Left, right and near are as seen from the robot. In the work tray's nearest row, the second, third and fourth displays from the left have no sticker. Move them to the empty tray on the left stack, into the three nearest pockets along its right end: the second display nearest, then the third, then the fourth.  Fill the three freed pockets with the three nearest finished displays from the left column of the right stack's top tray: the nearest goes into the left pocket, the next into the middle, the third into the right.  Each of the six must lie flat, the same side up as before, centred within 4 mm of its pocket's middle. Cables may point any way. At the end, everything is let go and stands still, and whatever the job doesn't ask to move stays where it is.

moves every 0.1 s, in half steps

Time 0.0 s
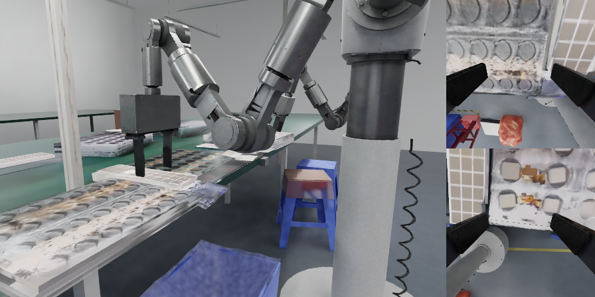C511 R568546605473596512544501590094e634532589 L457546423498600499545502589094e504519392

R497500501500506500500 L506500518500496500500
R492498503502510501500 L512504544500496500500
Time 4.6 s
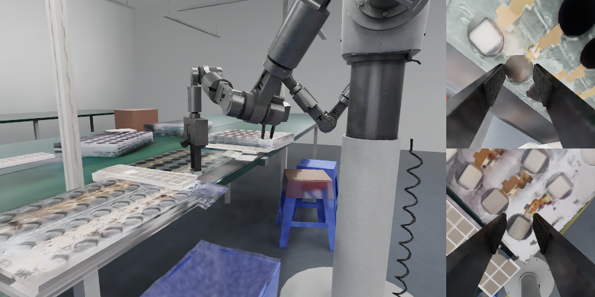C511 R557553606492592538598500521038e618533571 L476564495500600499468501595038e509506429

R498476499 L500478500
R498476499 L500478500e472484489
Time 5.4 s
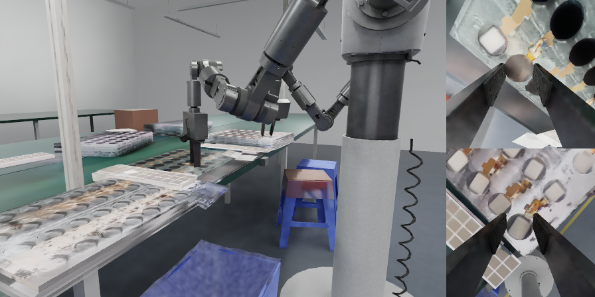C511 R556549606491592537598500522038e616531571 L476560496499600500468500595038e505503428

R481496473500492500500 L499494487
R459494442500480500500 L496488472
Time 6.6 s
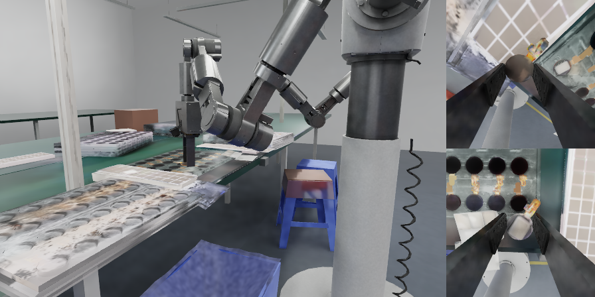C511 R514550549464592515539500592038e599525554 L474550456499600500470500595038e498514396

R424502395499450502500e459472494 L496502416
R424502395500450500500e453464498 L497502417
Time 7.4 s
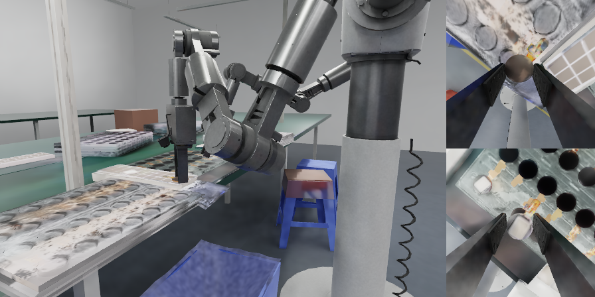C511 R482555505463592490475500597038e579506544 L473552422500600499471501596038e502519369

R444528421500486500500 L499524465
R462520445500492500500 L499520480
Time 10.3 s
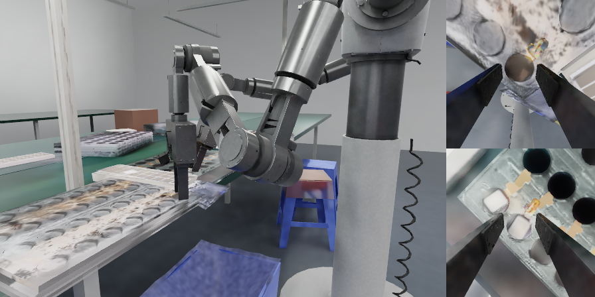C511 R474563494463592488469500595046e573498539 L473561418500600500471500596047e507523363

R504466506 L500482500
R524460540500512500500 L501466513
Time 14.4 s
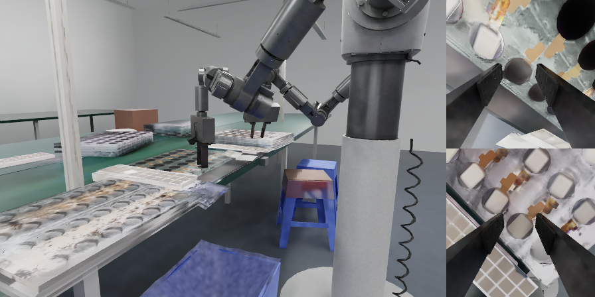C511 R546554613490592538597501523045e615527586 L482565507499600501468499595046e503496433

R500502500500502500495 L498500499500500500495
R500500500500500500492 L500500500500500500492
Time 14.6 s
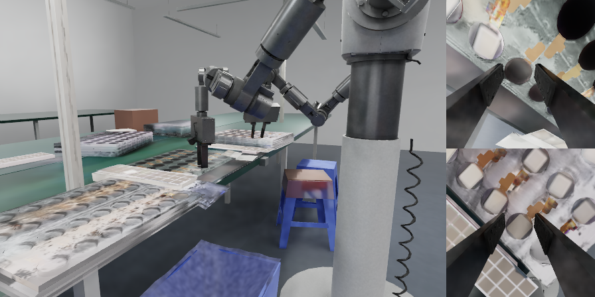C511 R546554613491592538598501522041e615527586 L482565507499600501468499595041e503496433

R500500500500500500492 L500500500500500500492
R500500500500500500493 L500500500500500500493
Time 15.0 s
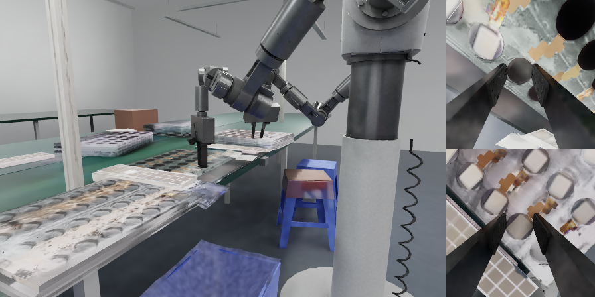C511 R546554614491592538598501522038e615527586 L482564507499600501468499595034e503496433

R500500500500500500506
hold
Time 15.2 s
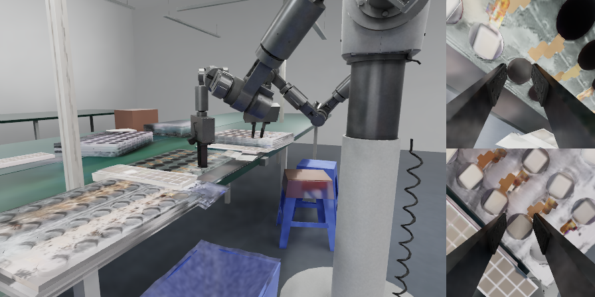C511 R546554614491592538598501522038e615527586 L482564507499600501468499595034e503496433

R500490500 L500490500
R500480500 L500480500
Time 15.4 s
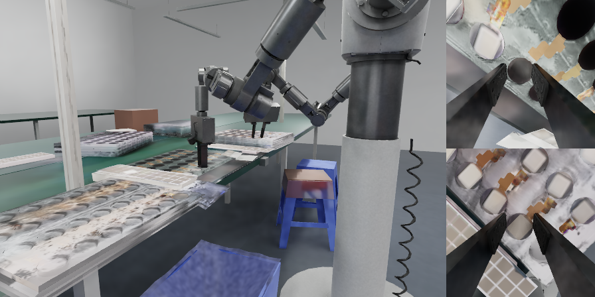C511 R546553613491592538598500522038e614527586 L482564507500600500468500595034e503496433

R500476500 L500478500
R498476499 L500478500
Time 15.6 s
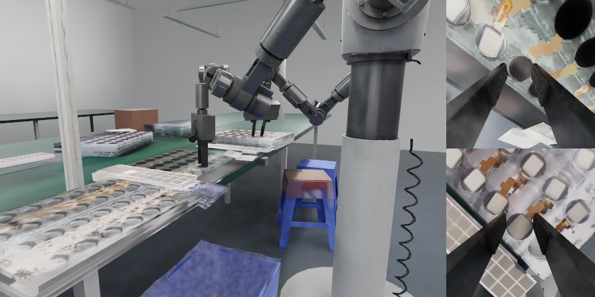C511 R546551613491592538598500521038e613526587 L482562507499600500469500595034e502495433

R500488500 L500486500e489488500
Le492490499
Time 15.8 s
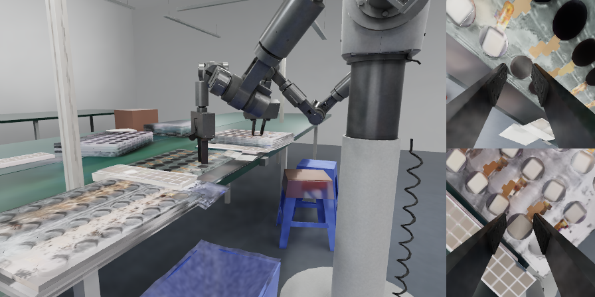C511 R546550613491592538598501521038e612525587 L482561507500600500468500595034e501494433

hold
hold
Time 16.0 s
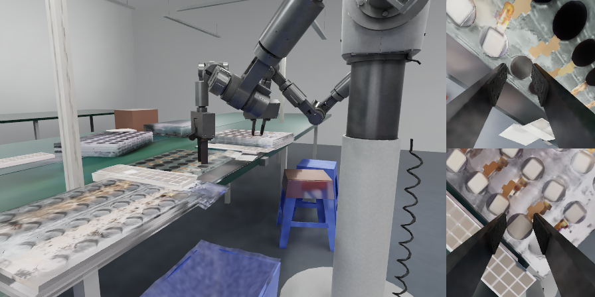C511 R546550613491592538598501521038e612525587 L482561506500600500468500595034e501494433

hold
L501512503500500500512
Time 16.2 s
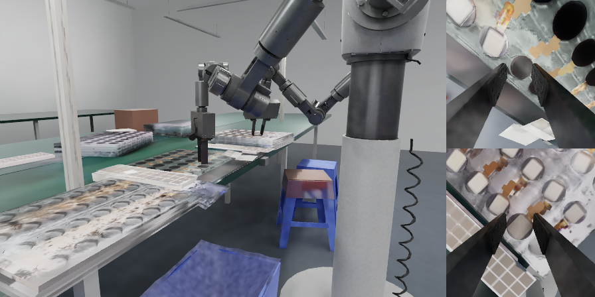C511 R546550613491592538598501521038e612525587 L482561507500600500468500595039e501494433

L502524505500500500512
L500524504
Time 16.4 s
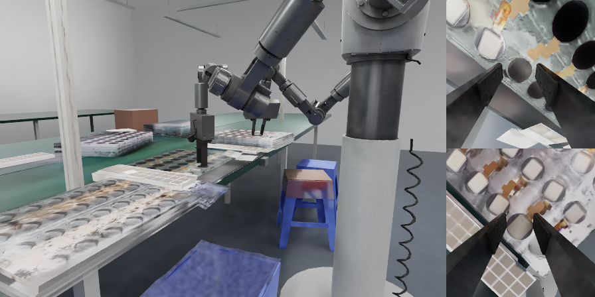C511 R546550613491592538598501521038e612525587 L481563507499600500468499595046e501494433

L501522503
L501514503
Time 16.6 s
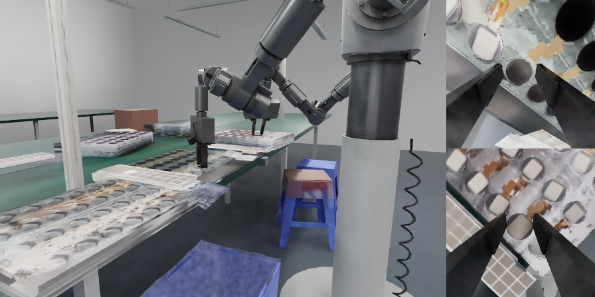C511 R546550613491592538598501521038e612525587 L481565507499600500468499595046e502495433

L500506500
L500502500500500500495
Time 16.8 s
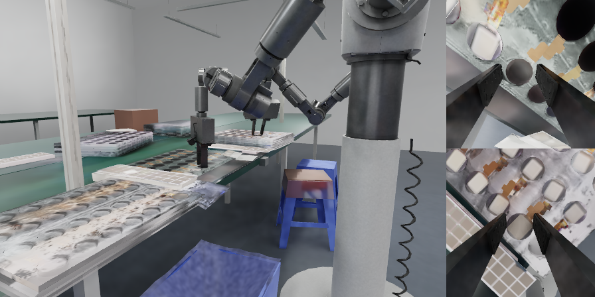C511 R546550613491592538598501521038e612525587 L481565507499600500468500595046e502495433

L500502500500500500495
L499502502500500500492
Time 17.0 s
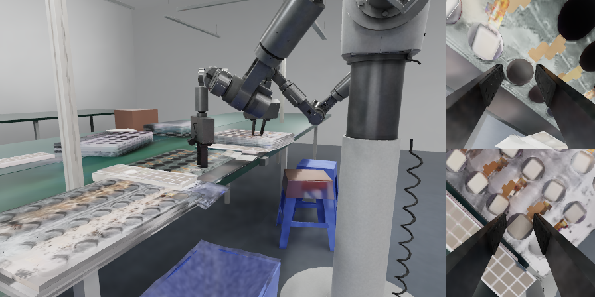C511 R546550613491592538598501521038e612525587 L481565507499600500468500595042e502495433

L499500502500500500492
L505506498498502499492
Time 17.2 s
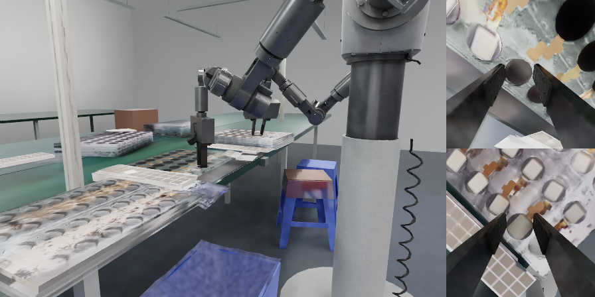C511 R546550613491592538598501521038e612525587 L481565507499600500468500595038e502495433

L503502499500502500494
L502500501500500500495
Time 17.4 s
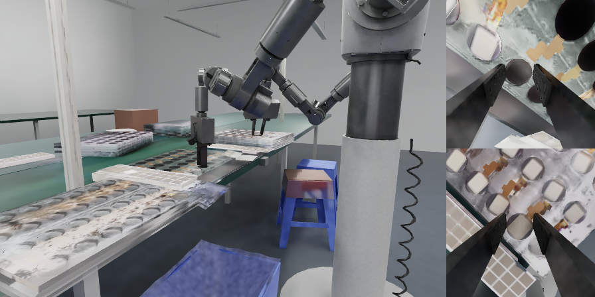C511 R546550613491592538598501521038e612525587 L481565508499600500469500595038e502495433

L500500500500500500495
L500490500500500500506
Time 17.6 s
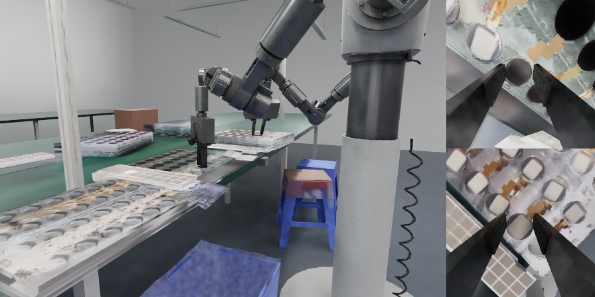C511 R546550613491592538598501521038e612525587 L481565508499600500469500595038e502495433

L501482498
L500478500
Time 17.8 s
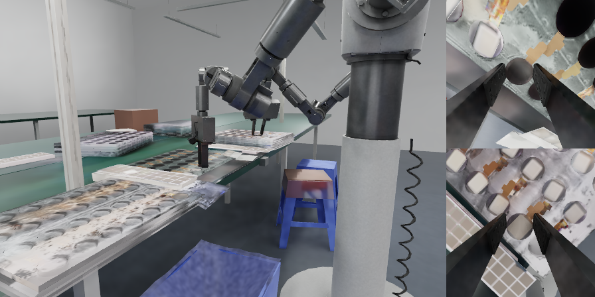C511 R546550613491592538598501521038e612525587 L482564507499600500469500595038e502494433

L500478500
L500486500
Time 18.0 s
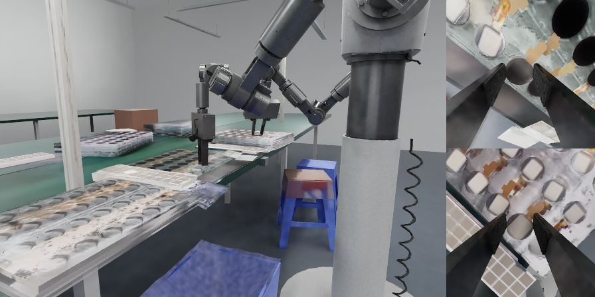C511 R546550613491592538598501521038e612525587 L482562507499600500469500595038e502494434

L500496500
hold
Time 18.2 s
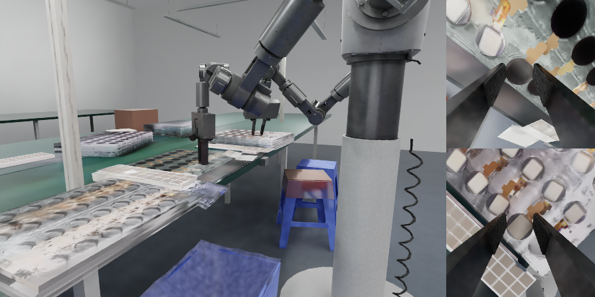C511 R546550613491592538598501521038e612525587 L482561507499600500469500595038e502494433

hold
R491496485500496500500 L497496492
R482492471500490500500 L493492484
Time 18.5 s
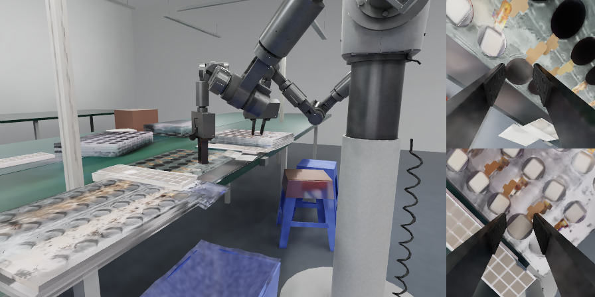C511 R545549612491592538597500523038e611525586 L482560507499600500469500595038e501494432

R460490440500476500500 L487484462500498500500
R443490412500466500500 L481474447
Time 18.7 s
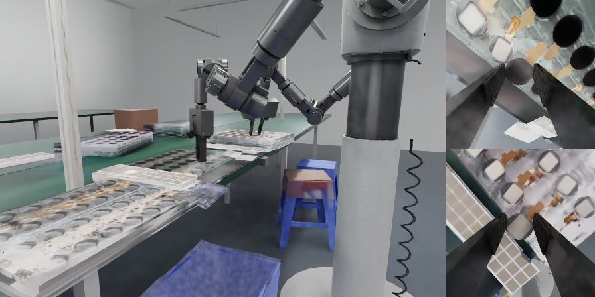C511 R540548605487592537594500533038e609525584 L480557502499600500469499595038e499495429

R435496395500454500500 L471470430500496500500
R433500390500444500500 L468468415
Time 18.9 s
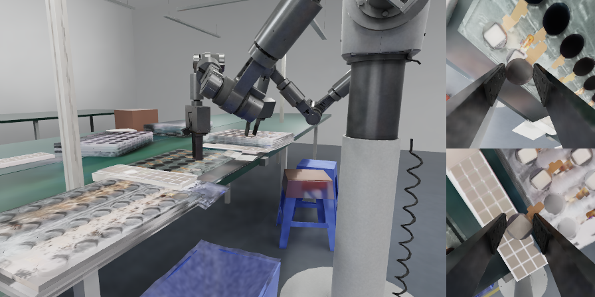C511 R533548593480592534586500551038e606524580 L477554495499600500467499595038e496497423

R431502389498444499500 L469472414500494500500
R432504392498444499500 L466482410499494502500
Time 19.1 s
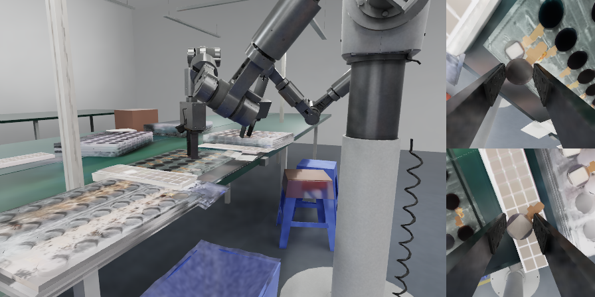C511 R526548581473592528573500568038e603524577 L474551485499600500465499594038e492498415

R433504390500444500500 L464492408497494501500
R433504390500444500500 L464496408500492500500
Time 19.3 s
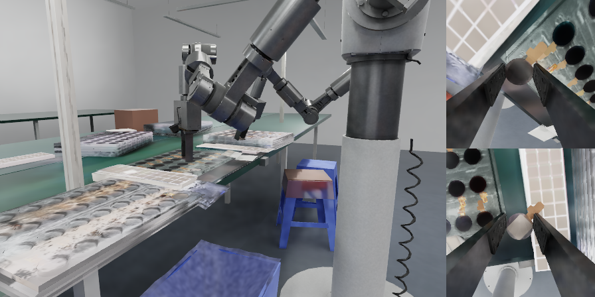C511 R518549570468592522557500582038e600523574 L470550475499600500463500593038e490500407

R433504390499444502500 L466500410500492500500
R433504390499444502500 L466502408500494500500e498524432
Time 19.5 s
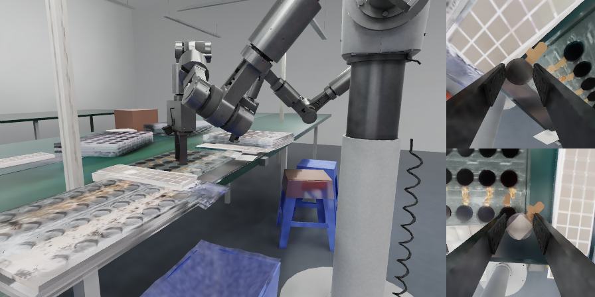C511 R511549558464592514537500593038e597521571 L467550466499600500460499592038e489502399

R433504390500444500500 L464502408500494500500e500522431
R433502390500444500500e459476464 L468502409498492499500
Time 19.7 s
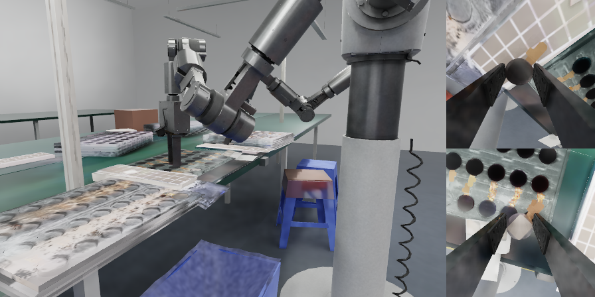C511 R504550546462592506516500599038e593519568 L463550456499600500458499591038e489504392

R433504390500444500500e458472461 L466502408498492499500
R432506386498444499500 L465502406500494500500
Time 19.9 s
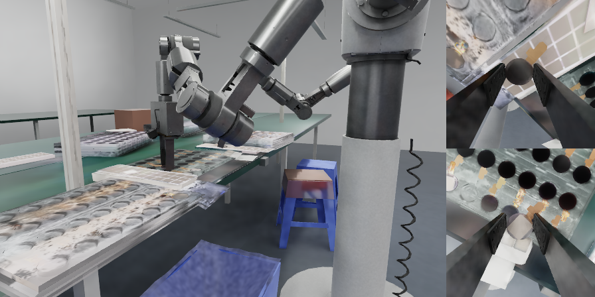C511 R496551534462592498494500600039e588515564 L459550446499600500456500590038e488505384

R435516391498458499500 L466506408500494500500
R434524393499470502500 L467512411500492500500
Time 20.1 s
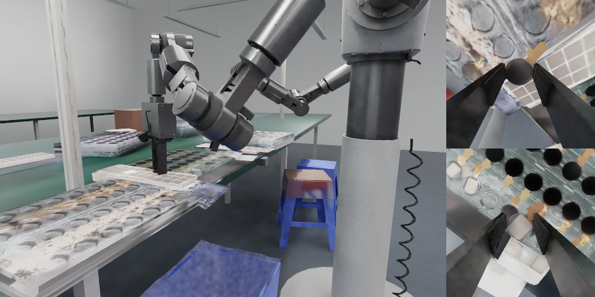C511 R489553523462592492480500598038e584512559 L456551436499600500453500588038e488506376

R442530405499478502500 L475524434e514514450
R448530411500484500500 L484534455e518518466
